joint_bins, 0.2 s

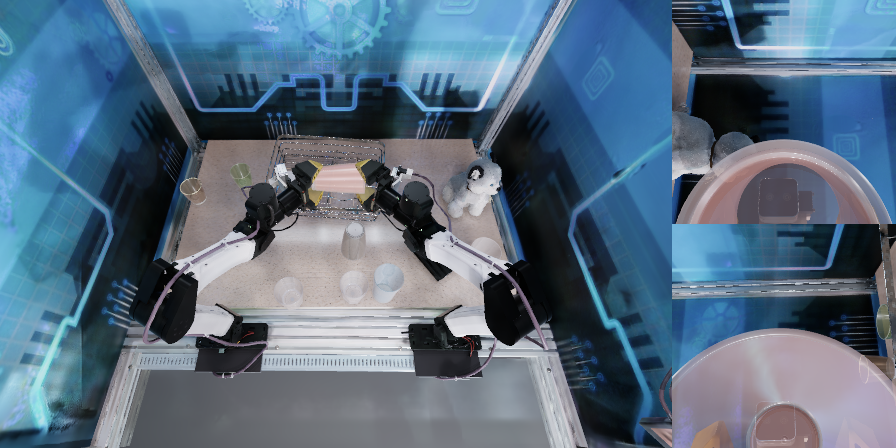R joints 29 78 44 34 -16 90, 358 -53 291, 71 71 -1, 0 0 -100, 82. L joints -29 78 43 36 17 -91, 356 50 289, 70 -72 0, 0 0 100, 86. Camera -170 1 957, 50 1 -87, 1 -100 0

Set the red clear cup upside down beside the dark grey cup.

128 128 128 128 128 128 198 128 128 129 127 128 128 212
